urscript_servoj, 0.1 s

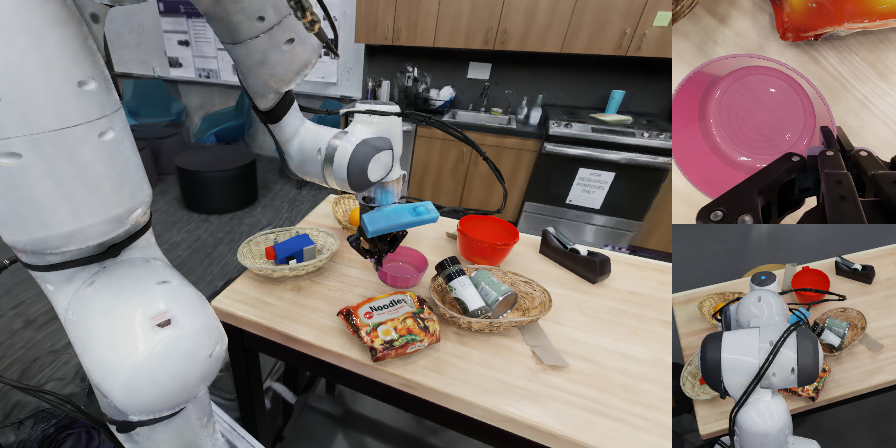R joints -10 -6 4 -147 -3 147 -55, 458 -60 47, 6 -5 -100, -77 63 -8, 5. Camera -109 -322 497, 73 48 -49, 56 -83 2
servoj([-0.1794, -0.1025, 0.0638, -2.5683, -0.0559, 2.5584, -0.9559])
rq_move(239)

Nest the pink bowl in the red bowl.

servoj([-0.1794, -0.1018, 0.0641, -2.5683, -0.0587, 2.5597, -0.9515])
rq_move(255)
